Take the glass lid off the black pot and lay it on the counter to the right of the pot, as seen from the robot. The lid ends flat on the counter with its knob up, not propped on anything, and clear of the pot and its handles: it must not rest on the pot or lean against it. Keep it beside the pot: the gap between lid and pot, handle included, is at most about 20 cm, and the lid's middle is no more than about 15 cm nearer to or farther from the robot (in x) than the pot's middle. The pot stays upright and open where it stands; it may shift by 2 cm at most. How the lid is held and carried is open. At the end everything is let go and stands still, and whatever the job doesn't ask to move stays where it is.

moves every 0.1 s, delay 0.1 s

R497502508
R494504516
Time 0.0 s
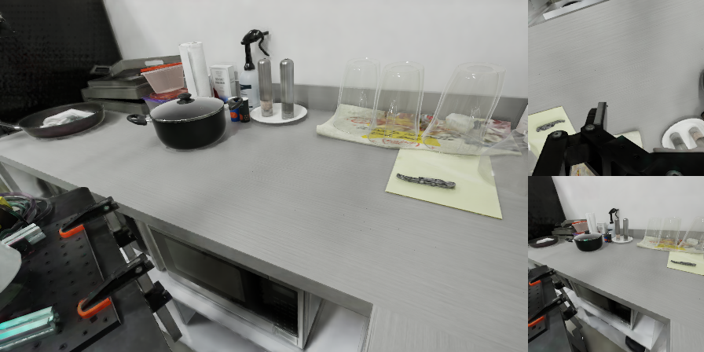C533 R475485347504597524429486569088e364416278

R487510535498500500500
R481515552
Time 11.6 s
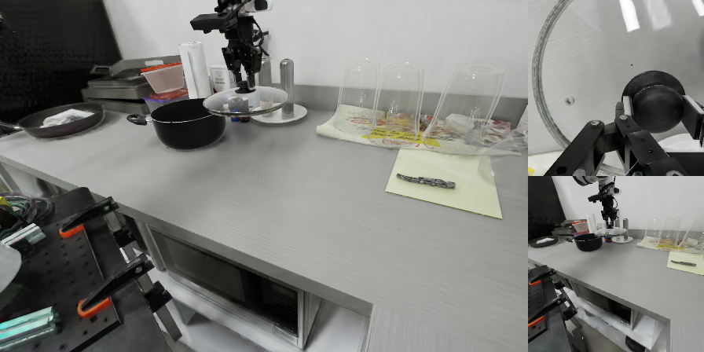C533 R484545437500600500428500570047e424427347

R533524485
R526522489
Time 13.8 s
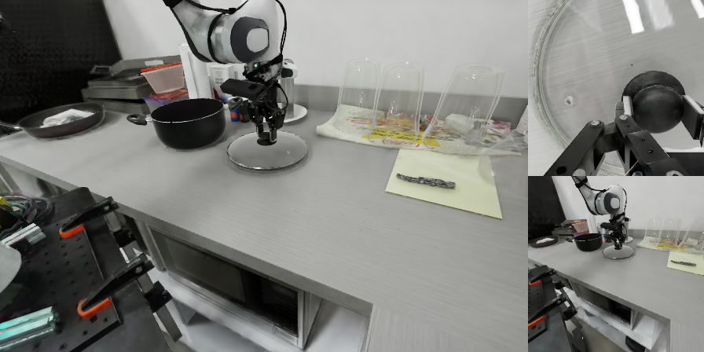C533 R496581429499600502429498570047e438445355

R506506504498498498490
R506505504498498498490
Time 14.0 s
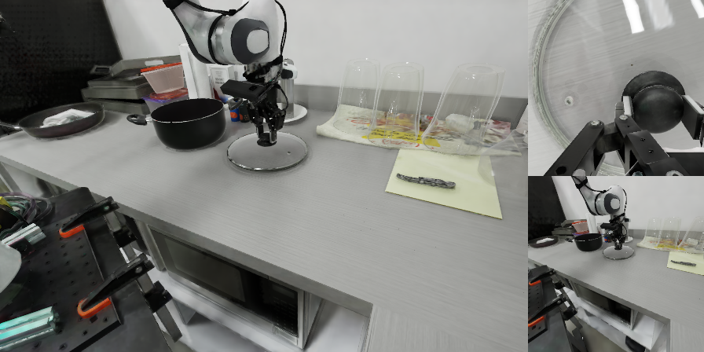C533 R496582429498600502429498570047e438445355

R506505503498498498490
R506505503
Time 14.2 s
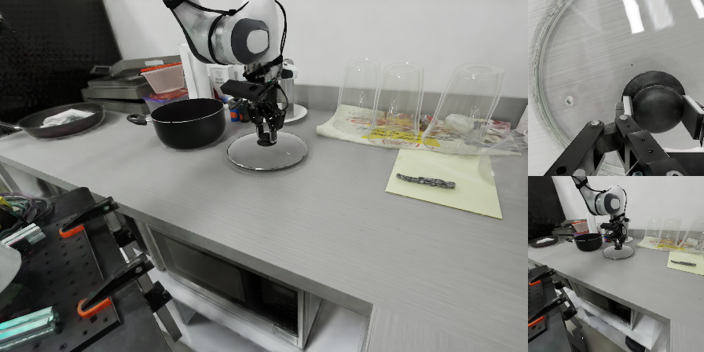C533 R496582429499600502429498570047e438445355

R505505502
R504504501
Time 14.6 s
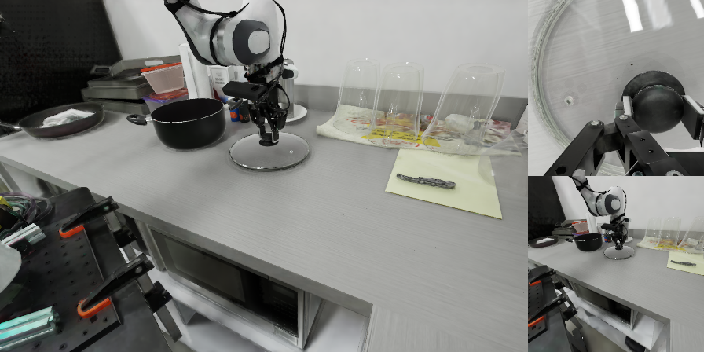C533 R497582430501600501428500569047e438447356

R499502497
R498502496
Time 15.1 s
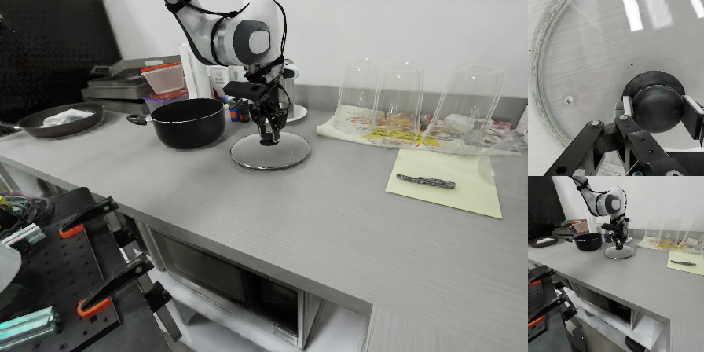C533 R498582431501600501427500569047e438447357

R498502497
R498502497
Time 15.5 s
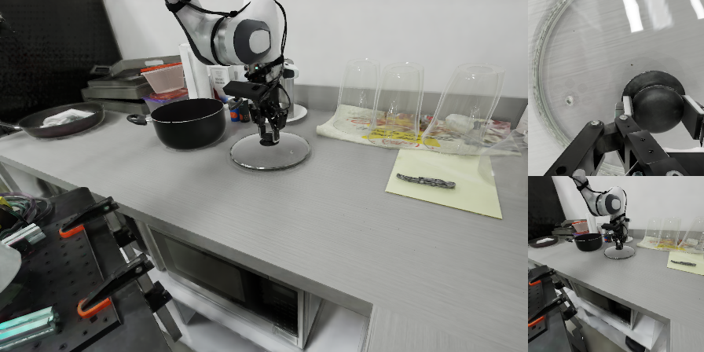C533 R498582430500600500427500569047e438447357

R499502498
R499502498
R499502498
R499502498
R499502498500501500540
R499502498500501500540
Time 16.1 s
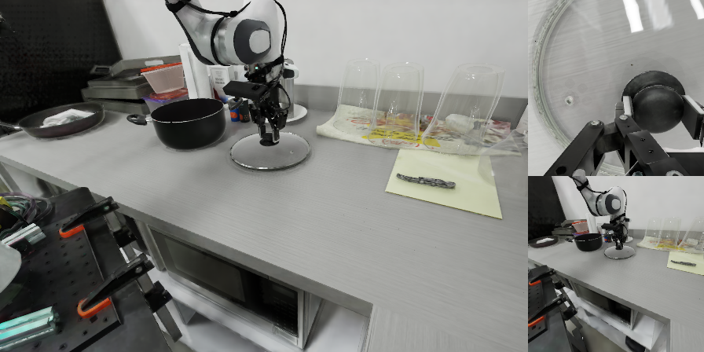C533 R497582430500600500427500569047e438447357

R499502498500501500540
R499500501501501500535
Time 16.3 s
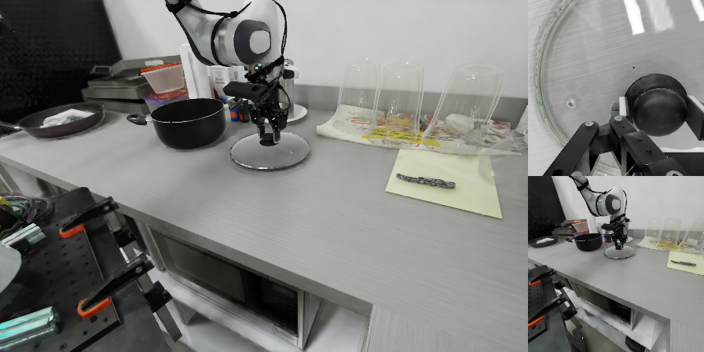C533 R497583429500600499428501569058e438447357

R499497503501500500526
R499495504502500500517
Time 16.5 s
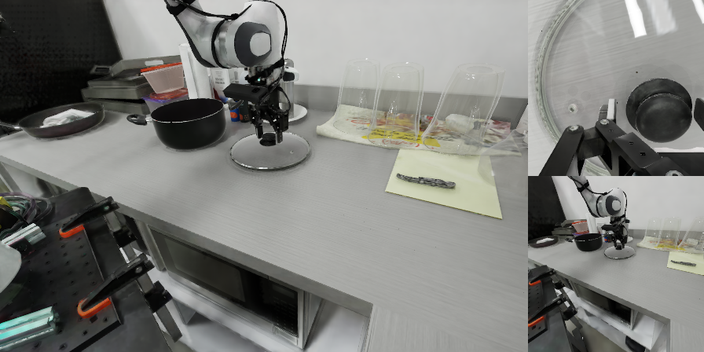C533 R497584429500600498428501569071e438448357

R499495504502500500508
R499495504
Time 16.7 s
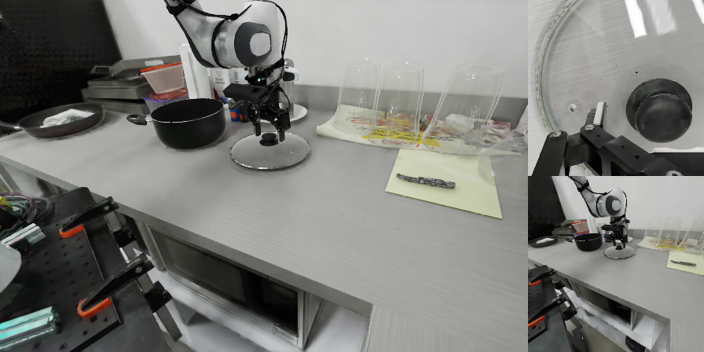C533 R497584429500600498428501569088e438448357

R499495504
R500496504
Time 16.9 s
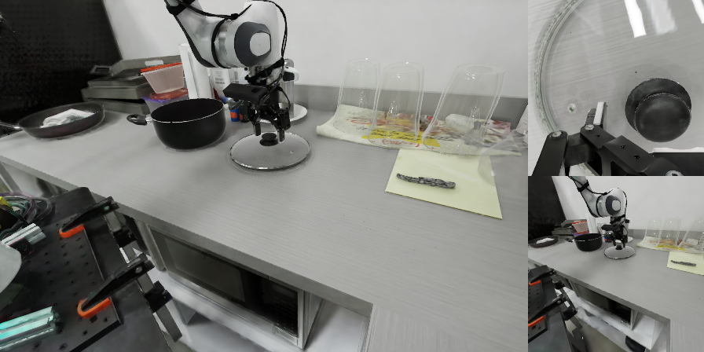C533 R497584429500600499428501569088e438448357

R500497503
hold
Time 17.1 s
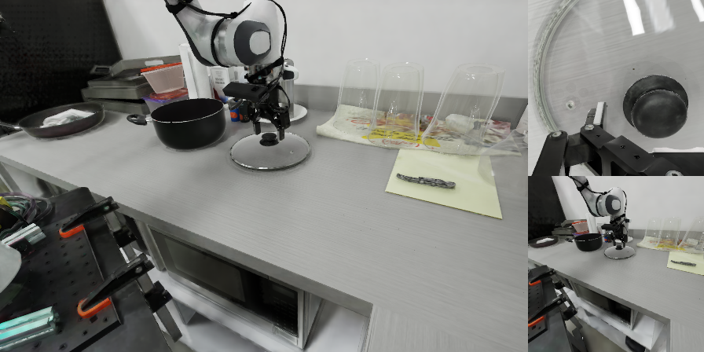C533 R497583430500600499428501569088e438447357

hold
hold
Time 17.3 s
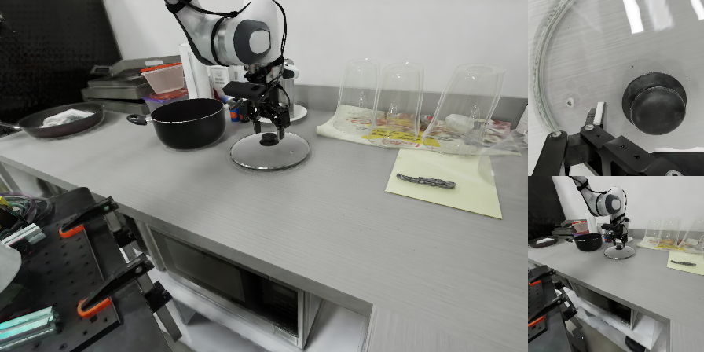C533 R497583430500600500428501569088e438447357

R499485499
R499469498
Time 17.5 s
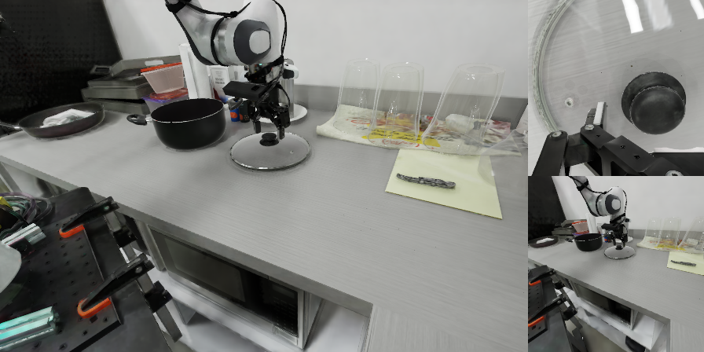C533 R497582430500600500428500570088e438447356

R499446498
R497429495
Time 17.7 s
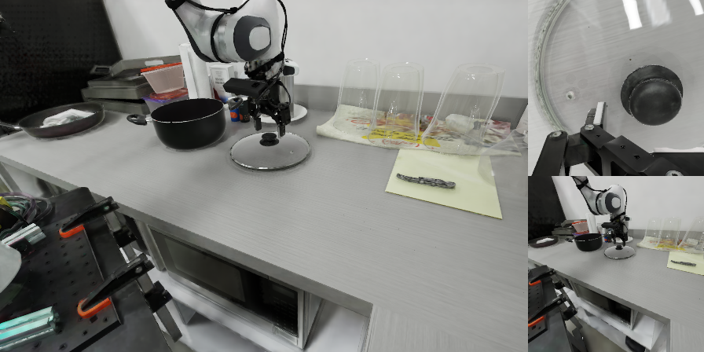C533 R498579431501600501428500570088e437445356

R494443492498499502500
R492463490497499502500
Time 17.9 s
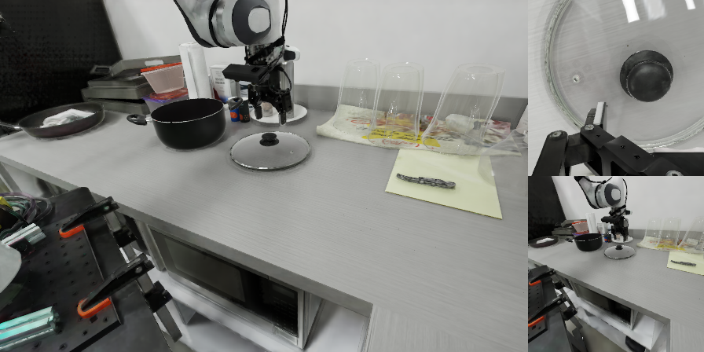C533 R499569432502600502429500570088e435441354

R491486489497498502500
R492501490497498502500
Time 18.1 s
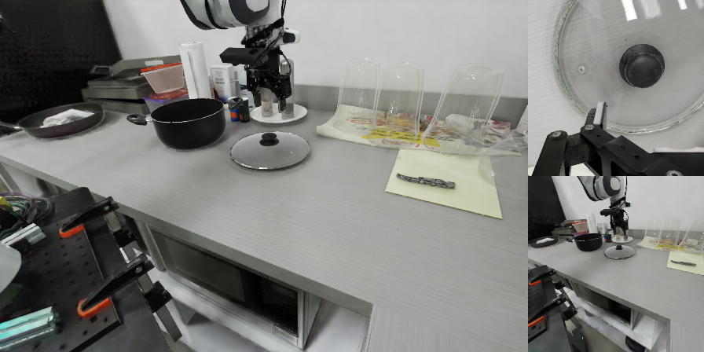C533 R499562432502600502429500570088e433437351

R494506492497498502500
R496504494498498502500
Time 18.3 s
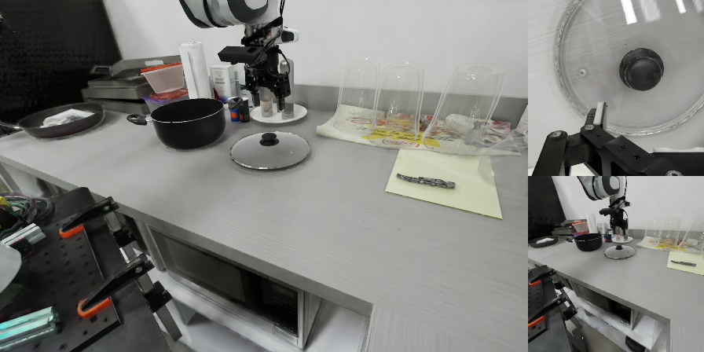C533 R498562431502600502429500570088e432436351

R498501496
R500500498
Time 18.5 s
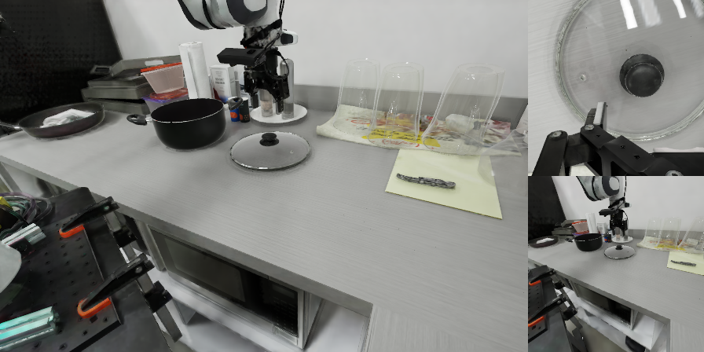C533 R497563430501600501428500570088e432436351

hold
hold
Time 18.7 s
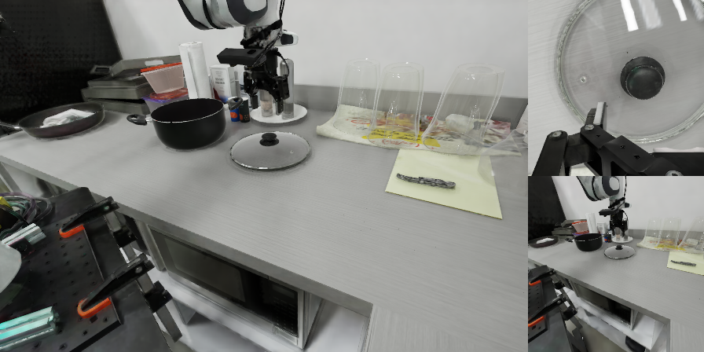C533 R497563430500600500428500569088e432436351

R501498501
R501498502
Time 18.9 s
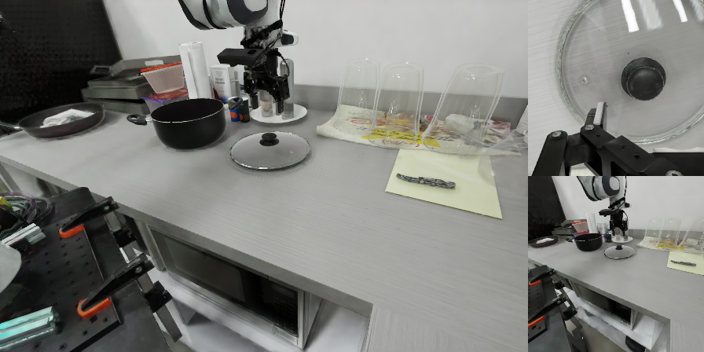C533 R497563430500600500428500569088e432436351

R501498502
R501498502
R501499502
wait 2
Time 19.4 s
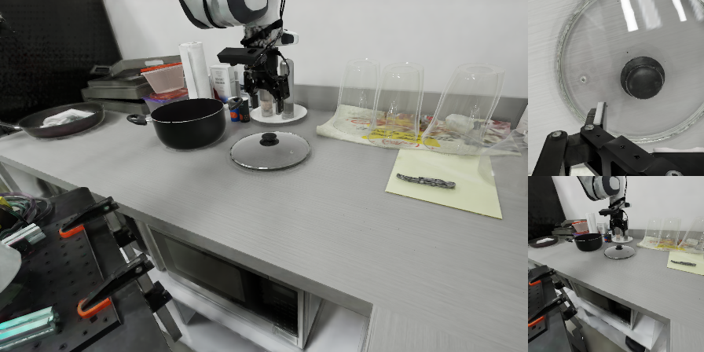C533 R497563430500600500428500569088e433436351

hold
hold
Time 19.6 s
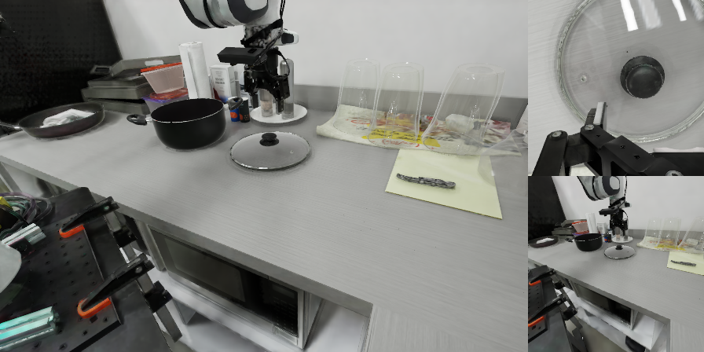C533 R497563430500600500428500569088e433436351

hold
hold
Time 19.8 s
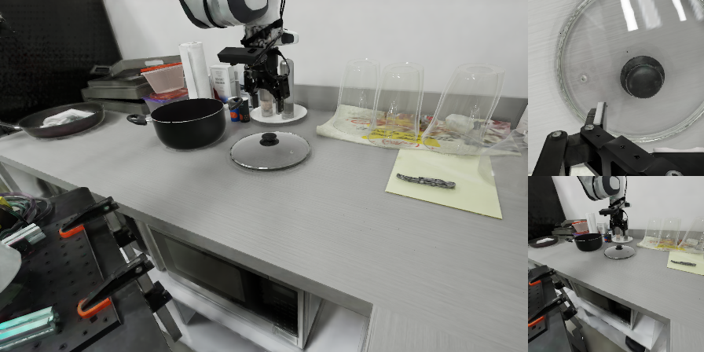C533 R497563430500600500428500569088e433436351

hold
hold
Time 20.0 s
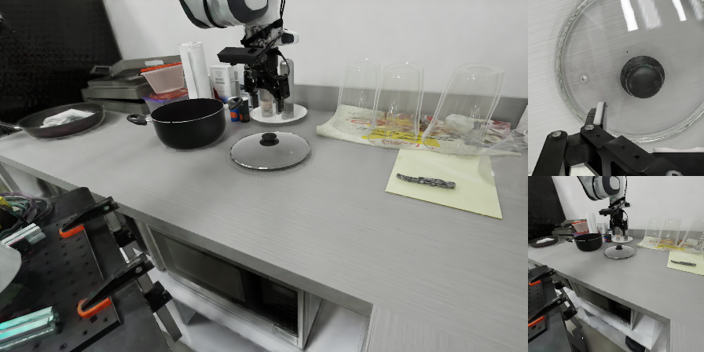C533 R497563430500600500428500569088e433436351

hold
hold
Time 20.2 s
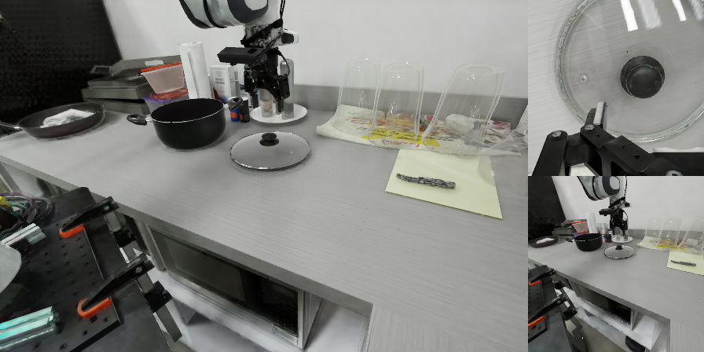C533 R497563430500600500428500569088e433436351

hold
hold
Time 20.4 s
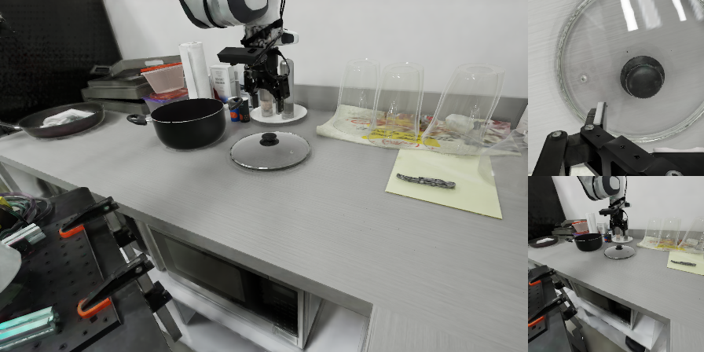C533 R497563430500600500428500569088e433436351

hold
hold
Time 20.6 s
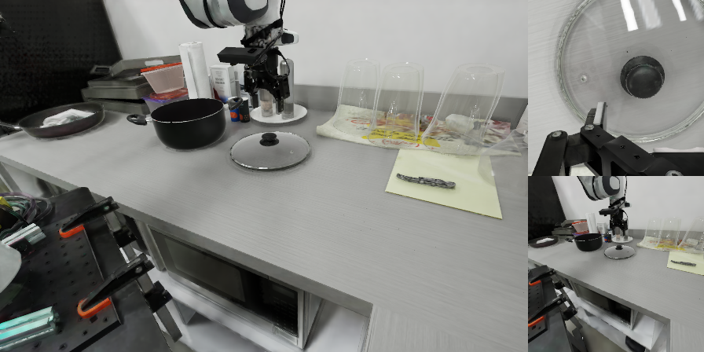C533 R497563430500600500428500569088e433436351

done
